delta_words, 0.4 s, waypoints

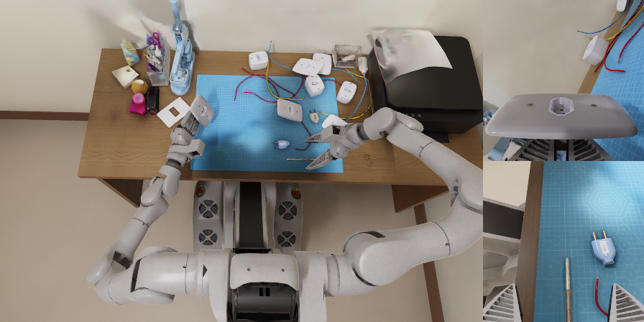R 275 1169 450, -55 84 0, 3 2 100, 99. L -155 1160 629, 28 10 96, 44 87 -22, 12. Camera 1252, 2 94 34, 100 -2 0

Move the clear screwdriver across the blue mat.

R right 7 down 8 away 5 tipaway 1 ccw 1 open 1 L up 2 tipaway 1 cw 1 tipleft 1 close 12
